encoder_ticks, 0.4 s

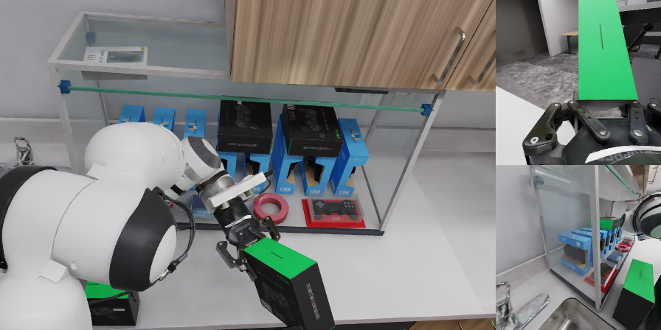R joints -29 16 7 -116 -53 73 -32, 282 -354 190, -85 -48 -24, -48 88 -5, 60. Camera -122 -204 923, 69 -14 -71, -10 -99 10
1723,2234,2125,724,1443,2882,1688,60

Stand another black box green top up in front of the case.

1701,2243,2103,780,1580,2873,1801,21
